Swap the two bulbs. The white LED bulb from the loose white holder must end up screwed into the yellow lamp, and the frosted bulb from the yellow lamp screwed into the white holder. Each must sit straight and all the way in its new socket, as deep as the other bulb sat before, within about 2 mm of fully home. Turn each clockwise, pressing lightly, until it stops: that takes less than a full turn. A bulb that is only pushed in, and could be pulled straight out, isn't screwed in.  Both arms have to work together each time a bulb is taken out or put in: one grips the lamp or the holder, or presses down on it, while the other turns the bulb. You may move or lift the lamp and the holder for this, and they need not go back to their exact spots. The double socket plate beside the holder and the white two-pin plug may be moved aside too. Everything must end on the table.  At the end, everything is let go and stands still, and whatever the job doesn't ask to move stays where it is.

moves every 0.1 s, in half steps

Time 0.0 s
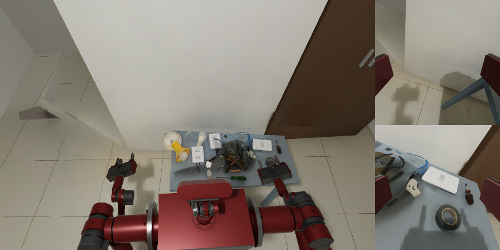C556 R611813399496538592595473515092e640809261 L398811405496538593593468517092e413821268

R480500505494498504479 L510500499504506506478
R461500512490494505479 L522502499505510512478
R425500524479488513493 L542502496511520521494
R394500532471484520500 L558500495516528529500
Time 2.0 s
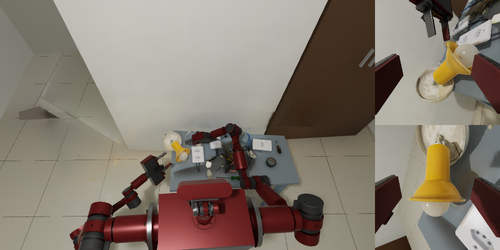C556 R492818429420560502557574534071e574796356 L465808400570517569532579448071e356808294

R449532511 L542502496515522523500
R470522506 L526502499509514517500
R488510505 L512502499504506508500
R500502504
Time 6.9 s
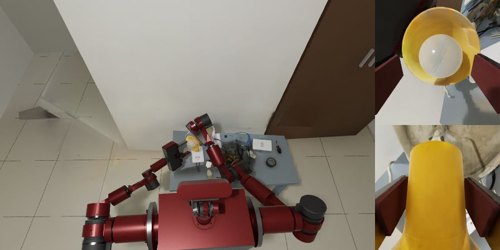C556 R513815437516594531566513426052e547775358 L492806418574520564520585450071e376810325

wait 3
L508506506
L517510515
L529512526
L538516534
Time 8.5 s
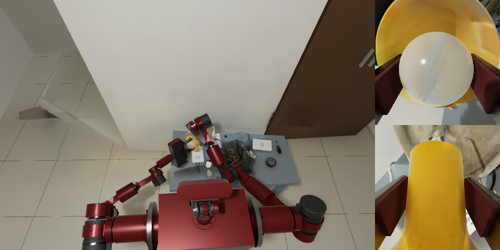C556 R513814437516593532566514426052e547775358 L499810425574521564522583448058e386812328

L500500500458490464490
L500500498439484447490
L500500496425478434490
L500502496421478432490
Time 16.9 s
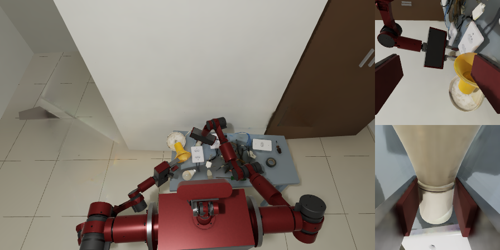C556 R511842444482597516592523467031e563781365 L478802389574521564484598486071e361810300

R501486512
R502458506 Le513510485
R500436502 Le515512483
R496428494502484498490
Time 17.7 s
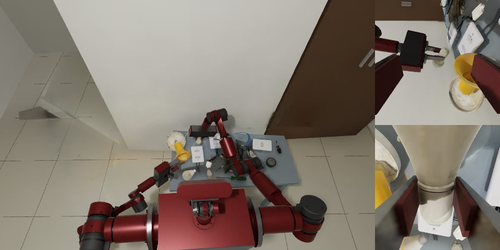C556 R509820439480597512597518518031e562777368 L478803389574521564484598487071e362811298

R490462457509416490490e490496497 Le517510481
R490464457509416490490
R490466457509416490490 L498500500
R490472457508416492490
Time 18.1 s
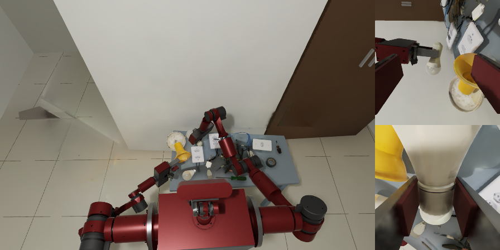C556 R507814430481598506572509569031e561775369 L478803389574521564484598486071e364812296

R490480457510416495490 L500500498
R490492457510416497490 Le515508485
R490500457508416498490e498510492 Le513508485
R490502457506414500490e496508492 L498502498
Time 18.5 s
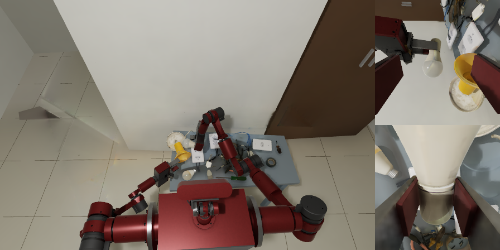C556 R505811422481598501513501599031e563777369 L478803389574521564484598487071e366813294

R490502455506414500490
R492502458508418498490 L504502502
R492504460508422498490 L508502504
R493502472504442500490 L519506517
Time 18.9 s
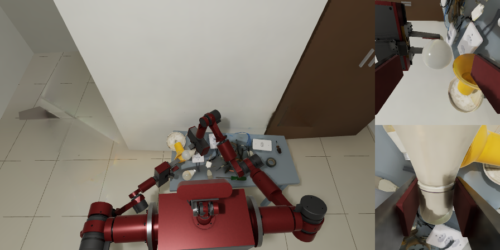C556 R503812411483598494446496584031e563778368 L479804390573521564484598486071e367814295

R495500482502464500490 L532510530e547520517
R498498492502482500490e487502489 L531506526e547520513
R500500498e485504485 L523504519
L511502511
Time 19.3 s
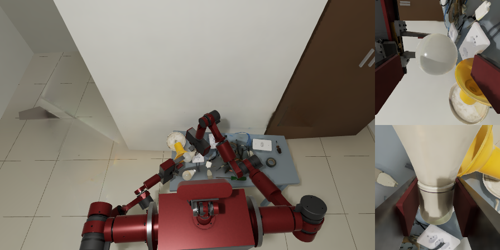C556 R502811410484598493437495577031e562778368 L485805394574521564484598486071e374817298

hold
hold
hold
L508504508
L519506517
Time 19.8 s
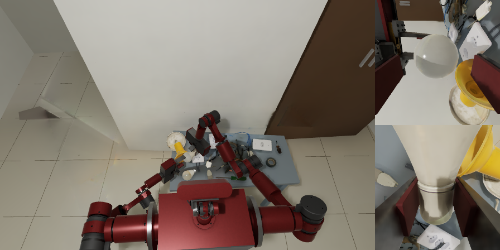C556 R502811410484598493437495577031e562778367 L486806396574521564484598486071e376817300

L532508530
L540510536
L529504526
L515500513e530508502
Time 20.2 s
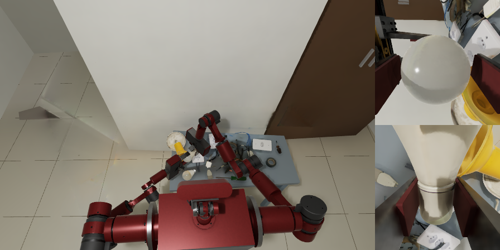C556 R502811410484598493437495577031e562778367 L493807402574521564484598487071e382819305

L508500506498500500460e524508491
L502502502498500498460
L502500500500500498460
L500500500500500500460
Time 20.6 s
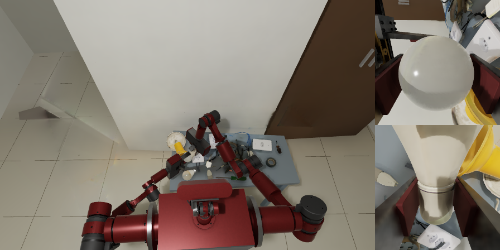C556 R503811410484599494437495577031e562778367 L493807402574521564484598486057e385819304

L500500500500500500460
hold
L500500500479494483490
L500500500458488464490
L500500498439482447490
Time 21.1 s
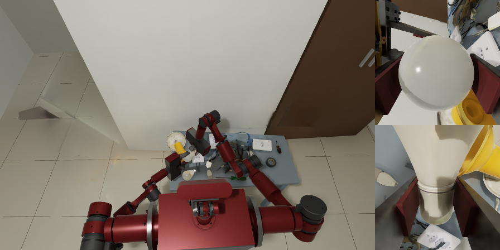C556 R503811410484599493437495577031e562778367 L493807402574521564504593464057e391821300

L498500498425478434490
L498500498422476430490
L500500498421478432490
L498498496421478432490
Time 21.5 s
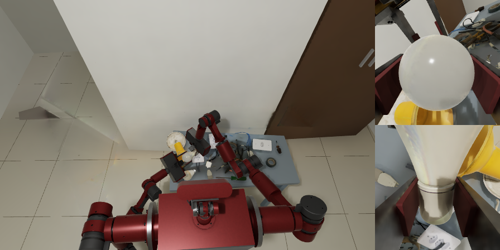C556 R503811410484598493436495577031e562778367 L493808402574521564552542426057e408824289

L496496494422476430490
L494498492425478434490
L492498492427480436490
L490496491441482447490
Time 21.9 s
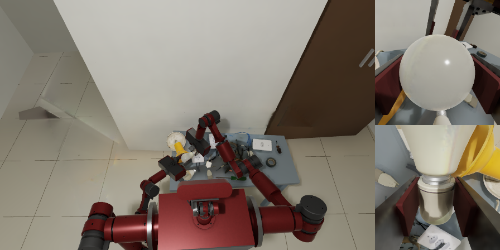C556 R503811410484598493436495577031e562778367 L491807400574521564567468433057e427822281

L489494489454486460490
L492496494477494479490e521494491
L492498494492498492490
L489498489490496493490
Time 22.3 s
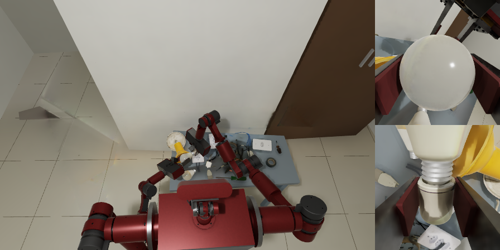C556 R503811410484598493436495577031e562778367 L489806398574520564563447444057e433821278

L492498494494498496490
hold
hold
hold
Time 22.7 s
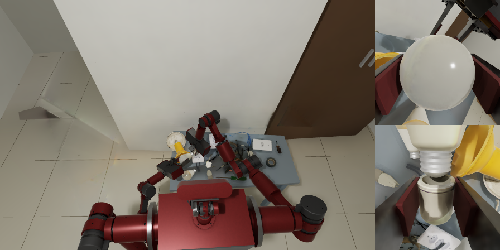C556 R503811410484598493436495577031e562778368 L489806397574520564563445445057e433820277

hold
R509504511 L496500496
R517508521 L492498492
R523520549510498501490 L483500489490498491490
R528532576518496501490 L475502489481494485490
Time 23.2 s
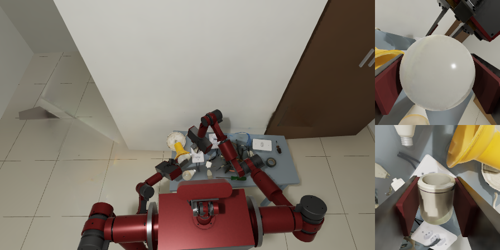C556 R506815417484599498435491576031e565779369 L486806396574520564561440449057e433820276

R525542591522494501490 L472508493469490474490
R521546601526494503490e518510503 L470512494460488464490
R521548603528494503490e516512499 L470512496458488462490
R519550599526494501490 L472512499460490464490
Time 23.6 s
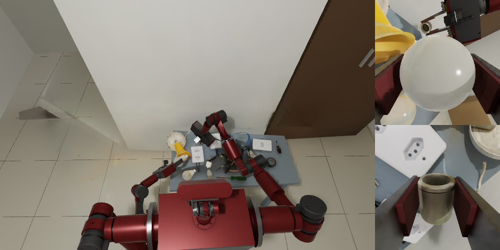C556 R510823437481597514432477570031e570780370 L480808395574520565547417472057e436819274

R514560573518496501490 L480510499471492474490
R509572549512498503490 L486506499483494485490
R505570522506498500490 L494502500490498493490
R502564502
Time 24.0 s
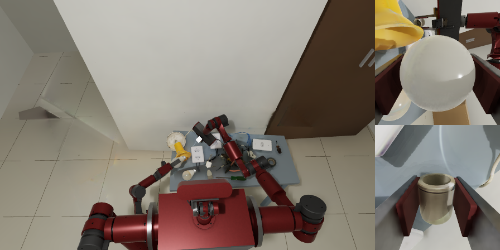C556 R513839449481595524431470565031e573783369 L477810394574521564536408488057e438818274

R500538500
R500516500e491508487
R500506500500500500518e489506489
R498500500500500502518
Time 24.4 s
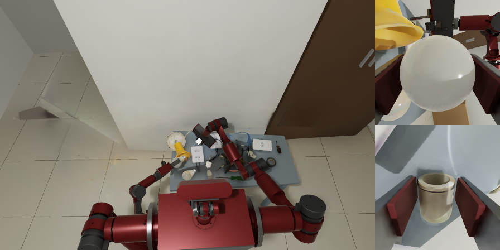C556 R513843448481595523431470565044e571785367 L477810394574521564536408488057e438818274

R500500500500500500510
hold
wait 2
R502486496
R506470492
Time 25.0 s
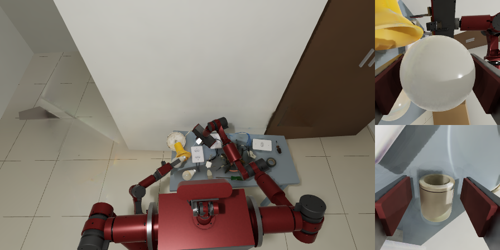C556 R513841448481595523430470565050e571785367 L477810394574521564536408488057e438818274

R507448484498508504520
R507430478494516506520
R495438478481538511505
R479454475471560516500
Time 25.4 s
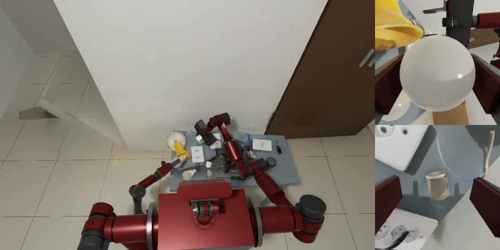C556 R513828443479596518450473582070e570783368 L477810394574521564536408488057e438818274

R469458476469572518500e456466500
R467464476465576520500e456468496
R463464474465578522500
R463464474465578522500
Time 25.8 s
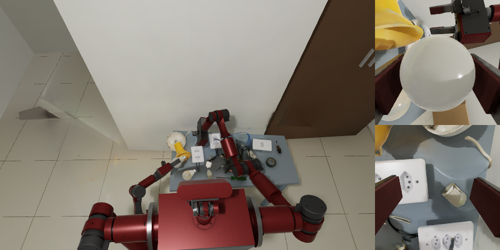C556 R506821438471595507510496599070e561777367 L477810394574521564536408488057e438818274

R461472476465576522500
R459480476465576522500
R453492475465578522500
R447504475465576520500
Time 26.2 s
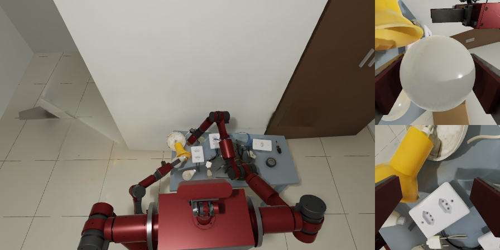C556 R497817433458591503563527573070e555777362 L477810394574521564536408488057e438818274

R445508475467572520500
R445510475469570520500
R461510482477550515500
R475506487485532509500
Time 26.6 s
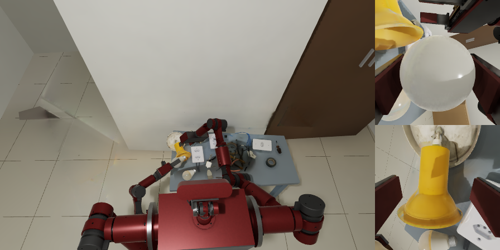C556 R487819428449586506582547531070e549780354 L477810394574521564536408488057e438818274

R488502493492516504500
R496502496
hold
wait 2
R494510502
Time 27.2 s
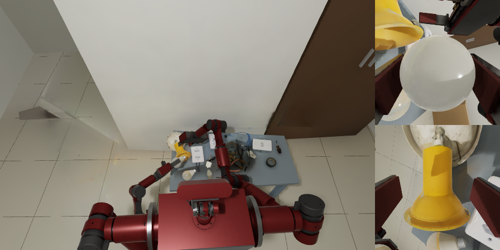C556 R485819428448585507583549526070e548780352 L477810394574521564536408488057e438818274

R488520503500498500500
R476540505
R466560504500496500500
R468556504
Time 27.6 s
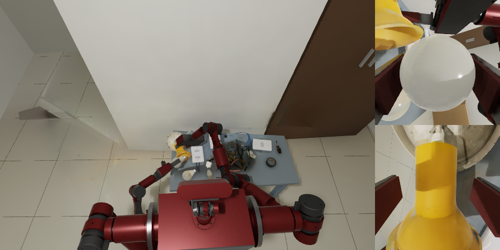C556 R480829428448585505583549528070e548780353 L477810394574521564536408488057e438818274

R470550504
R480534503
R490518501
R496506500500500500460
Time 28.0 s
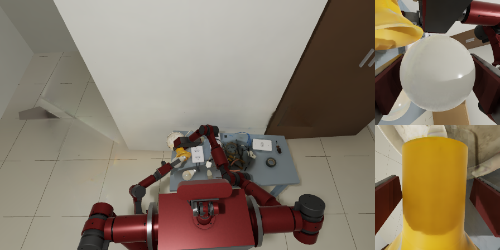C556 R476836429448585505583549529060e549779355 L477810394574521564536408488057e438818274

R498502500500500500460
R500502500500500500460
R498500500500500500460
R500500500500500500460
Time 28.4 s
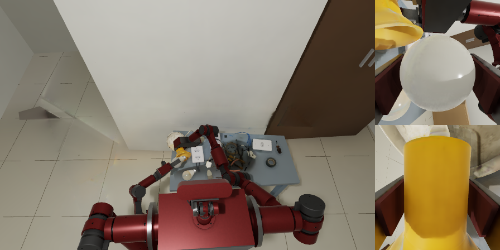C556 R476836429448585505582549529051e549779355 L477810394574521564536408488057e438818274

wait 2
R500490500 L502500502
R500478500 L502500502498500498490
R502452500500504500490 L504502504496498496490
R506432500500508498490 L508504506496498496490
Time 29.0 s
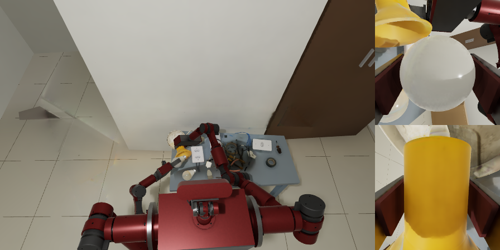C556 R477829429449586507584548527051e548778354 L478810395574520564535407490057e439818274

R522446501496526492490 L508504506494498494490
R538464502491546487490 L508504506492498494490
R550484499489558483490 L508504506492498494490
R558496499487564479490 L508504508494498494490
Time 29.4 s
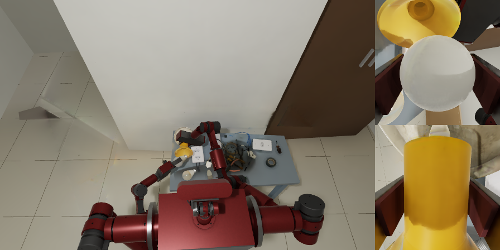C556 R486822430463591517591539490051e543778349 L480811396574520564531405495057e442817275

R560498499487566479490 L507504512494498494490
R562498499489566479490 L505506518494498496490
R560498499489564479490 L502506536
R558498499487562481490 L501506550498500498490
